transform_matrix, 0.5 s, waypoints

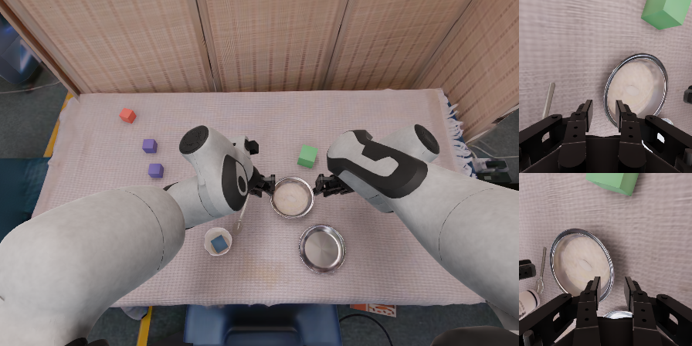R 520 -243 91, -1 42 -91, 2 -91 -42, 28. L 516 -74 89, 1 -42 -91, 2 -91 42, 28. Camera 245 -70 858, 39 1 -92, 3 -100 0
right matrix: 1.000 0.021 -0.013 0.520 0.024 -0.908 0.419 -0.243 -0.003 -0.419 -0.908 0.091; gripper: 0.028
left matrix: 1.000 0.022 0.005 0.516 0.022 -0.908 -0.419 -0.074 -0.004 0.419 -0.908 0.089; gripper: 0.028

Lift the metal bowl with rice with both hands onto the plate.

right matrix: 1.000 0.022 -0.012 0.519 0.025 -0.908 0.419 -0.231 -0.002 -0.419 -0.908 0.064
left matrix: 1.000 0.021 0.007 0.513 0.022 -0.907 -0.421 -0.089 -0.003 0.421 -0.907 0.063
